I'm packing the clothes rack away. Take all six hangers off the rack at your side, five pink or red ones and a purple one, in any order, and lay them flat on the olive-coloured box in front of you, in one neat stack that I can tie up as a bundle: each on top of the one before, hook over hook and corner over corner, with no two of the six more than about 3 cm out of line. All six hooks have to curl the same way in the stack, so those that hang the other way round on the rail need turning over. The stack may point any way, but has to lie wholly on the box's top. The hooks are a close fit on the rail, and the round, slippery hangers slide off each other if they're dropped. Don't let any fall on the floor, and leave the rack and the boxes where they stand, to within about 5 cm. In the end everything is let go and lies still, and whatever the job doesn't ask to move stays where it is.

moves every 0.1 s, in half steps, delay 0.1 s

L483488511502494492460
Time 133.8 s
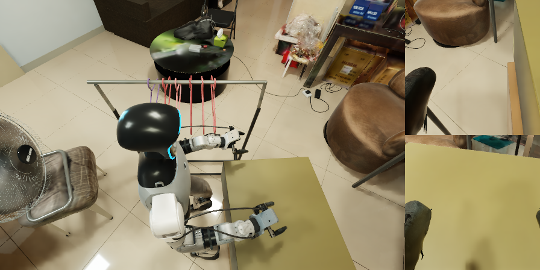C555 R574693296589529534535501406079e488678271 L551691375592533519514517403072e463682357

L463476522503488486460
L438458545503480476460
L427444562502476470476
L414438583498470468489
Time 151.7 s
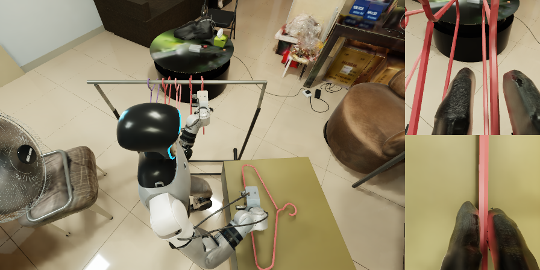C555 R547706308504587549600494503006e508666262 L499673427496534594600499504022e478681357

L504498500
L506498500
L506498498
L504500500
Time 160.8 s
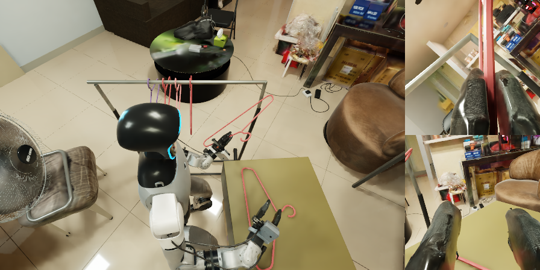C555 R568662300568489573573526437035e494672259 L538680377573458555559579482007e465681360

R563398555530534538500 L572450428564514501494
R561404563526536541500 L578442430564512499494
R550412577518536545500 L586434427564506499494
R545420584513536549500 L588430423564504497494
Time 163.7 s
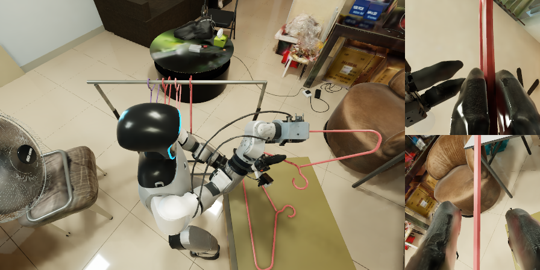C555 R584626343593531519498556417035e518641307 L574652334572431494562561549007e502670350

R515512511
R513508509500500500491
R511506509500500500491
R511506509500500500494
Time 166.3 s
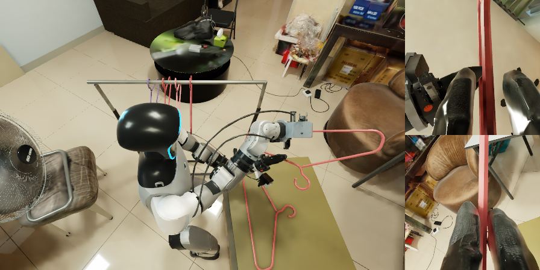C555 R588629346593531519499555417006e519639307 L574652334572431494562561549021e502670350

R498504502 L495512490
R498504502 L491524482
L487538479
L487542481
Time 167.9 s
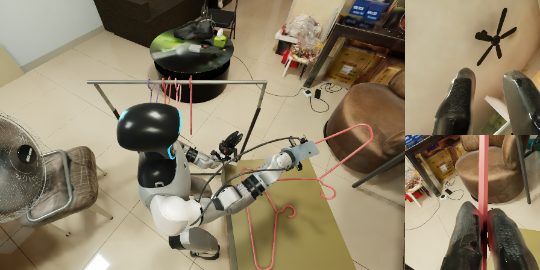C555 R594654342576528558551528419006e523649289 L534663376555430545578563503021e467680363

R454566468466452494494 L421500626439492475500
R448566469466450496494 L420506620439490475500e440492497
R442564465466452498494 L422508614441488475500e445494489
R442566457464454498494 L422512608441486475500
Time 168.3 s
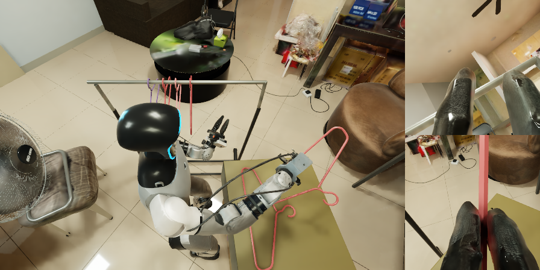C555 R587666336560539570571513431006e523652279 L523663393544442569585552489021e458679364

R434566462464454500494 L423512600443484475500
R435566455464456500494 L423518594441484475500
R433562456466456500494 L424522584443482475500
R433562454466458500494 L422524578443480475500
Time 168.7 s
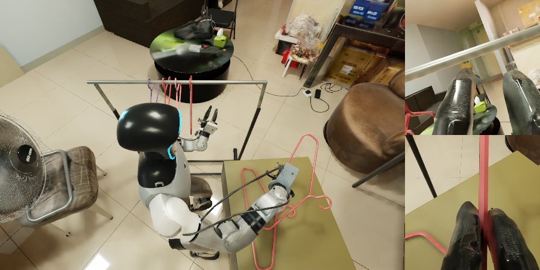C555 R573680327537558572589499455006e521653268 L509666410528468590593531482021e452678361

R435558449466460498494 L424526568443476477500
R433556454468458500494 L423526562445476479500
R433554452468460500494 L425526552445476483500
R435556449466460500494 L424526546445474483500
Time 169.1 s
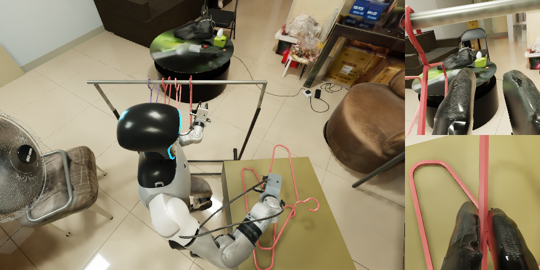C555 R560692318518574565598494481006e518652260 L497670421512497599599512488021e450678360

R439550451468464500494 L432522536447476485500
R447546453470466498494 L437518527451478487500
R458536460476472499494 L447512519460482492500
R468530464480478499494 L455508512466484494500
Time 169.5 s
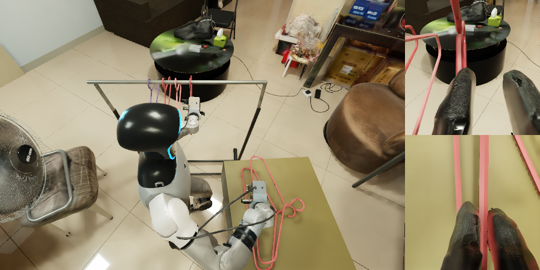C555 R549700311503585553600494504006e517651256 L488672425500524597600501499021e452678360

R483518473486486499494 L466504508476490497500
R491510478492492496494 L474502505484494499500
R501502488 L482502503492496502500
R508496492 L488500503
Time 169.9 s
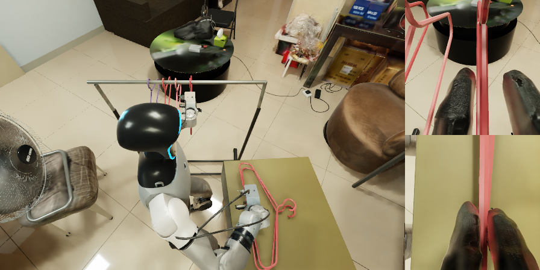C555 R546703308500588548599494511006e516651255 L485673426497532595600499504021e454678362

R512494495 L492498502
R512494495 L494498502
R514494495 L494498502
R514494495 L494500502
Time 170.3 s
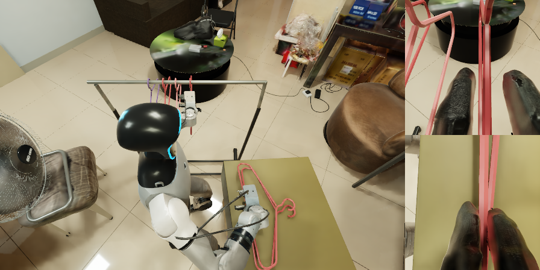C555 R545703308500588548599494512006e516651254 L485672426496532595600500504021e454678362

R514494495 L494500502
R510496497 L496500500
R504498498
hold
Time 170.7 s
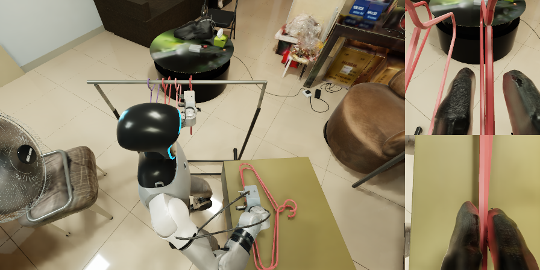C555 R547703308501587549599493510006e516651254 L484672426496532594600501504021e453678362

hold
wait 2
R504506500498502500494 L502514508
R508514500 L503526514
R510518497 L503532516500500502500
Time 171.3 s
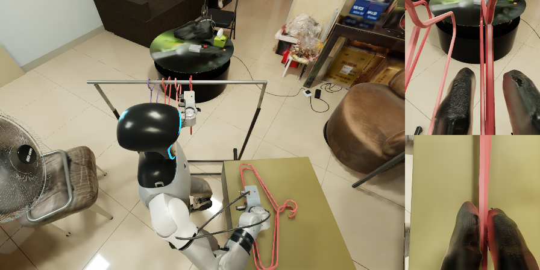C555 R547703307502587548599493509006e516651255 L485674427496533594600500504021e453678362

R506520500 L503530512
R502518502 L501524510
R498520502 L500522508
R498516502 L500518506
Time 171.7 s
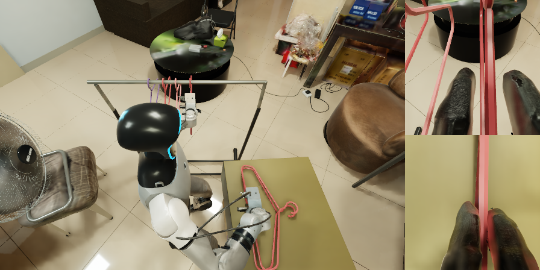C555 R548706307502588548599493508006e516652256 L485679429496533594600501504021e452678361

R498516502 L500514504
R498516502 L498510504
R496514502 L498504500500500500496
R496512502 L500498498
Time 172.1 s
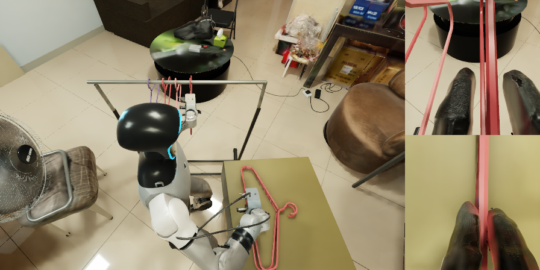C555 R548708307503588548599493508006e515653256 L485680430496533594600502504020e452678361

R496506504500500502514 L500498498500500500480
R496504504500500502510 L502500498500500500482
R496504504498500502507 L500500498500500500494
R496504504 L502500498500500500494
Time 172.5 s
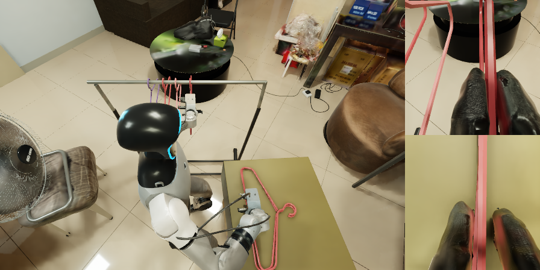C555 R548709307502588548599493508016e515654256 L485680430496533594600502503007e452678361

R498502502 L502500498500500500494
hold
hold
hold
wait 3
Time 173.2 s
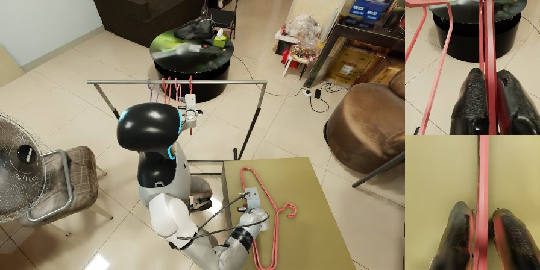C555 R548709307502588547599493508016e516653257 L485680429496533594600502503007e452678361

hold
R500490500 L500490504504500500494
R500480500 L500480506510502499494
R500464500 L500474508512502499494
R500452500 L498470508514502499494
R500454500 L500476500512502501494
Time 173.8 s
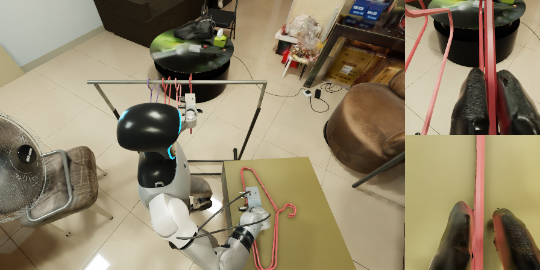C555 R549704307503588547599492508016e516652256 L485677430497528596600501503007e452678361

R498460502 L502478492512500501494
R498470502 L505482488510500499494
R500476500 L505484486508500500494
R500486500 L503486486508500500494
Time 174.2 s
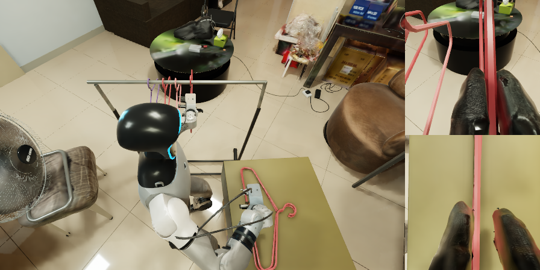C555 R548699307502588547599493508016e517649255 L486674428498523597600502502007e451678360

R502490498 L503488484508500502494
R502494498 L503488484508500502494
R502496498 L503488484506500500494
R502496498 L507492478
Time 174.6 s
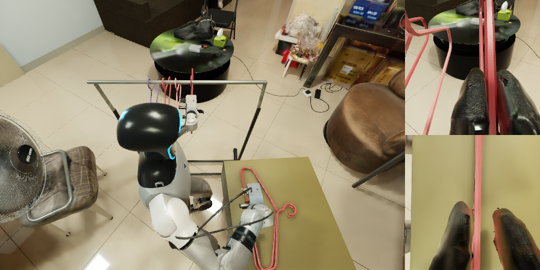C555 R548698307502588547599493508016e517649255 L487672426498519598600502502007e451679359

R502496498 L512498471
L526508459
L539516450
R500498508504492494520 L542520462502510498494
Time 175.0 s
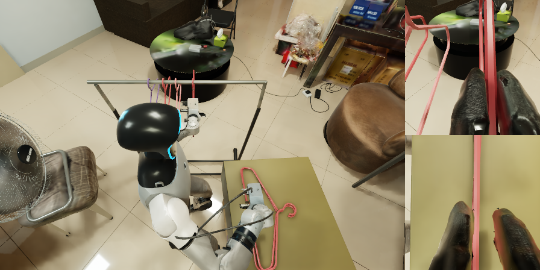C555 R549698307503588547599493508016e517649254 L491673419498519598600501502007e452679356

R499498516507484488520 L541520478500520496494
R498496528511472477511 L543522486498534492494
R498496536512464471500 L551526481493542488494
R494492542514458465500 L561528473491552484494
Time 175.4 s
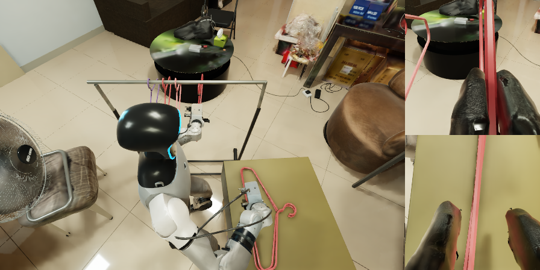C555 R548697312505584554595480523035e516650254 L499678415518520596598497482007e449678354

R491492549516454463500 L564524464489558483494
R489492551518452463500 L564518456489562483494
R485490553518450463500 L561512451489564481494
R485488547518450461500 L557504445487564481494
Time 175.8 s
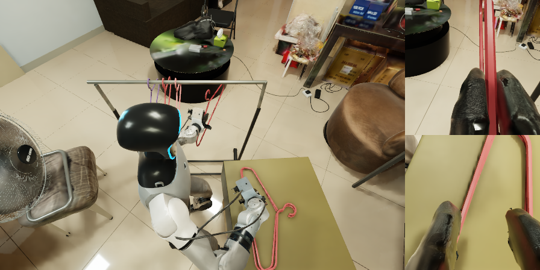C555 R547695320506577563581459542035e516651255 L508681409549522584587488452007e443675354

R480488545518450461500 L553500439487562481494
R478486545518450463500 L548494433485562483494
R476484545518450465500 L544488430485562483494
R476482541518450465500 L540484426485562483494
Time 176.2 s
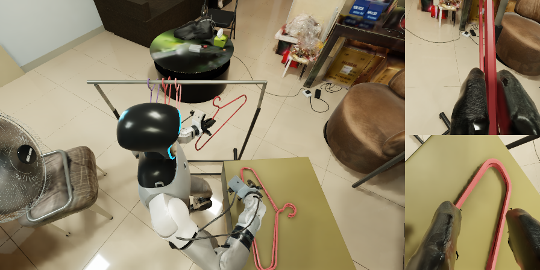C555 R544691328502567574551435557035e517652257 L517681396582522553558475422007e437670357

R474480539518450465500 L538480424485560481494
R472478538518450465500 L534476424485560481494
R472478536520452465500 L530476422485560483494
R472476532518452467500 L526476422485558485494
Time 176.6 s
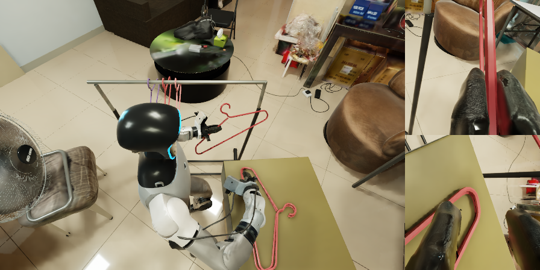C555 R540687335494558581518421558035e520651262 L523677382597515517522463409007e435667362

R470476530516450469500 L522474425485558485494
R471474528514454471500 L518474429485554487494
R473478521513458475500 L517478435485550489494
R479480517511466479500 L511480447487540491494
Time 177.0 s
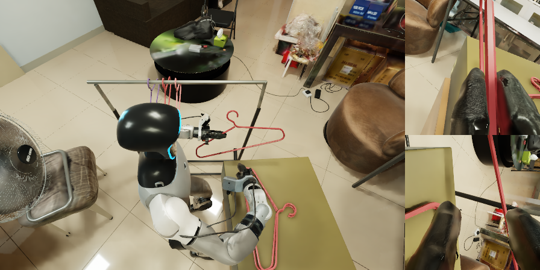C555 R537682339483553583492415553035e522649266 L527673370599509487492457410007e436665367

R483482515509470483500 L508486456490534493494
R489488511507480490500 L502492470492524494494
R490490509506486494500 L503494480494518496494
R494496504502492496500 L502496492496508498494
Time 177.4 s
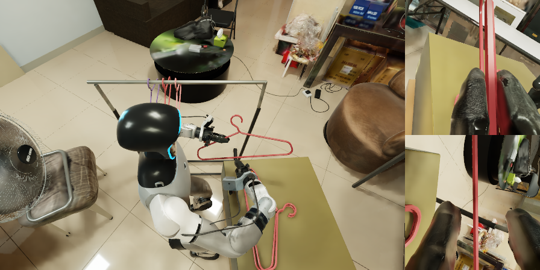C555 R535680341476551583477414546035e524647269 L528671364595504469474455415007e439665370

R496496504
R496498504
R496498504
R496498504
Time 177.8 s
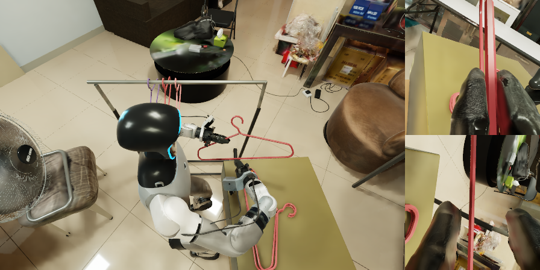C555 R535680341475551582476415546035e524647270 L528671363595503469473454415007e439665371

R498498504
hold
hold
hold
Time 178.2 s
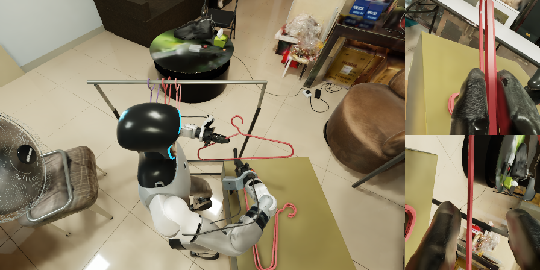C555 R535679342475551582476414546035e524647271 L528671363595503469473453416007e439665371

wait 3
R505516518502500502500
R510530532
R513532527
R517526521
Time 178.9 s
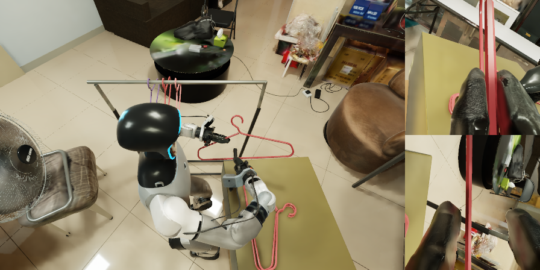C555 R535682346474549583477413544035e525648275 L528670364595503469474454415007e439665371

R515522519
R509520524
R509516516
R509514510498504500490
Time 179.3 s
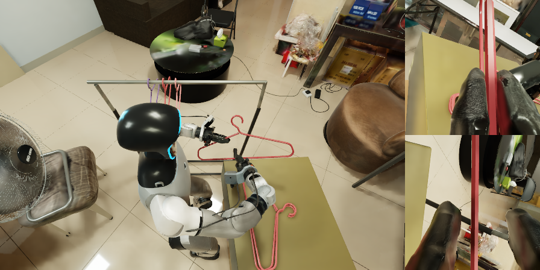C555 R537685351474549583477413544033e525647282 L528670364595503469474454415007e439665371

R507512510498502500490
R507510512500502500494
R506512508
R506512506498500500495
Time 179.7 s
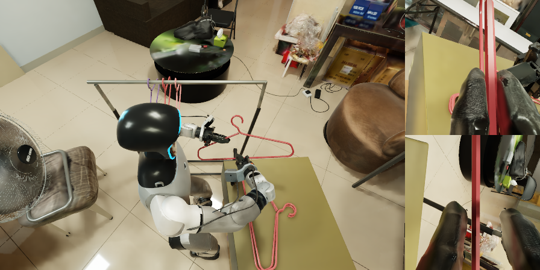C555 R538686353475549584477413544025e525647286 L528670364595503469474454415007e439665371

R504510506498500498495
R504510502496500498476
R504508500498502500478
R502504500500500500491
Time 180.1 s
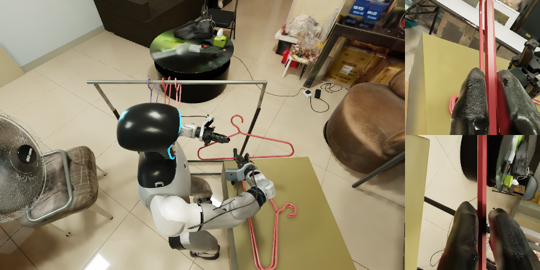C555 R538687354475550583477414545006e525646288 L528670364595503469474454415007e439665371

R502502500500500500494
R500500500500500500494
R500500500500500500494
hold
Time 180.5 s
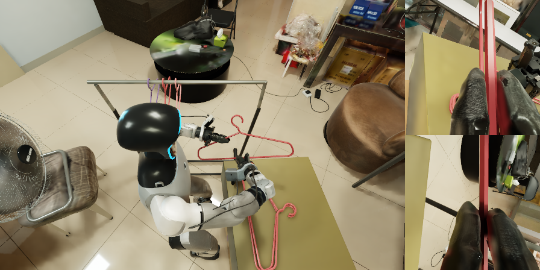C555 R538688354475550583477414545006e525646289 L528670364595503469474454415007e439665371

hold
L498500500500500500516
L498500500498500500516
L500500500500500500512
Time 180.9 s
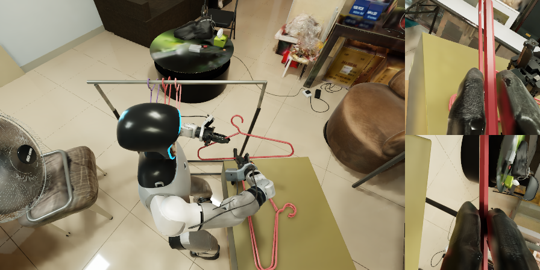C555 R538688354475550583477414545006e525646289 L528670364595503468473454416020e439665371

hold
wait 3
L490490509
L483480517
L473470523
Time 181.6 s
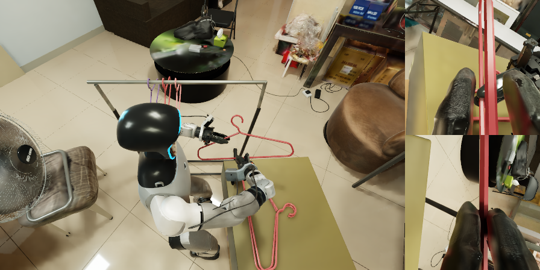C555 R538688354475550583477414545006e525646289 L527670365595503469474453415021e438664371

L471464528
R506504492498508504494 L472476538498490502500
R509510481497514510494 L475490547498480504500
R514514471493524518494 L468502566499466510500
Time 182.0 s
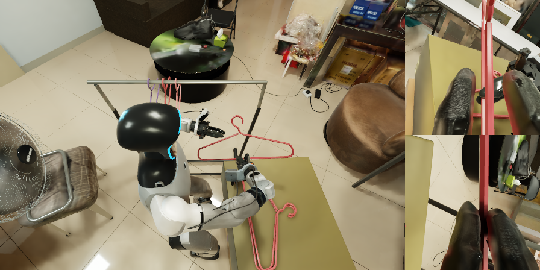C555 R539689352476550583481414547006e524648286 L521666370596505473479452415021e433658371

R518516467491532525494 L458506582499458514500
R522514461490540529494 L451502599501448518500
R524510459490544533494 L448500607501444520500
R526504459490546533494 L446498611501440522500
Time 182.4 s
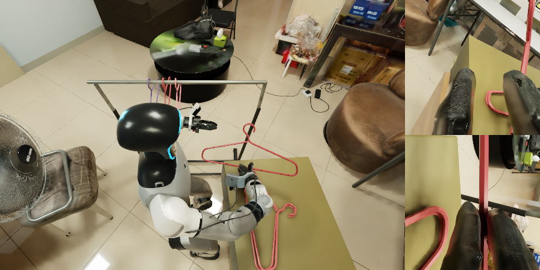C555 R543694343489555583511418556006e522654276 L512668388598518505514451414021e427652366

R524502461488546535494 L444500611501440524500
R524502459486546535494 L442502609503438524500
R524504457486546537494 L440506609505438524500
R520504457486546537494 L438508606507438524500
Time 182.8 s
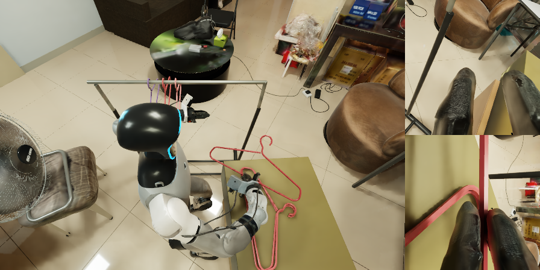C555 R547696334499562578543430556006e518658267 L503669405586531539550457425021e425648365

R517506453484548537494 L436512604507438526500
R515504451482548537494 L431512598509438526500
R513502451482550537494 L431510594511438525500
R509504447480550539494 L424510582513438525500
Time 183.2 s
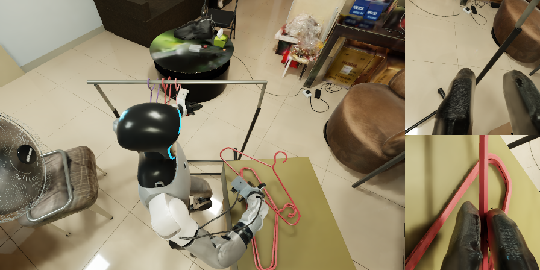C555 R549698326505570571569446548006e515659262 L494672419565540564576467444021e425649366

R505506448480550539494 L422510572515438525500
R503506446480550539494 L417508553517438525500
R501506444482550537494 L414504537519438527500
R497506446482546535494 L415496513519444525500
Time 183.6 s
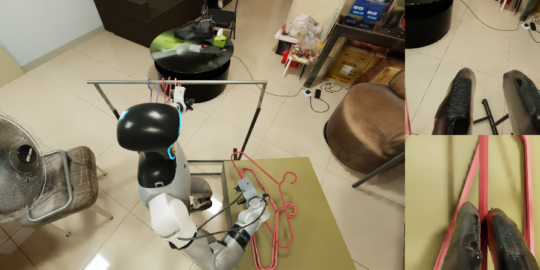C555 R549699316507581558592473527006e513658258 L480674428528541587596485476021e427653366

R495508450484544533494 L420488496517450523500
R496506458485536527494 L429484484515458519500
R496506464487532521494 L441480477515466515500
R498504472491522515494 L457482478513476511500
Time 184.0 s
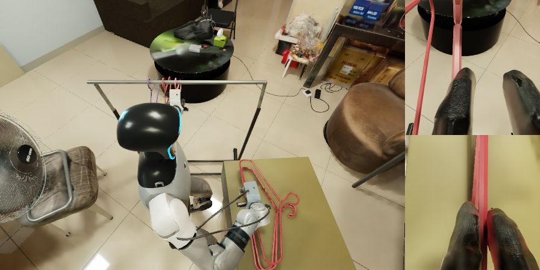C555 R548701310504586551599489510006e513658257 L471672425504537593600495497021e427655364

R499500482494516508494 L469482484511484509500
R501498488498508504494 L482488493506492506500
R504496494 L488492499504496504500
R504498496 L490496501
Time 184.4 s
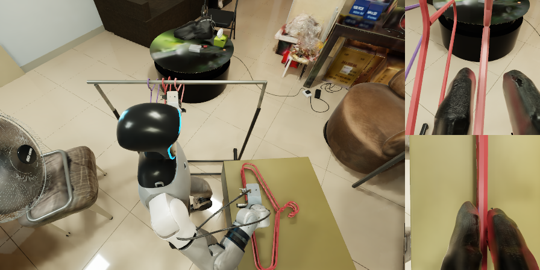C555 R548701308504587549600493504006e513657257 L468671423498534594600497503021e426655362

R504498496 L490496503
R506498496 L490496503
R504500496 L492496502
R502500496 L494496502
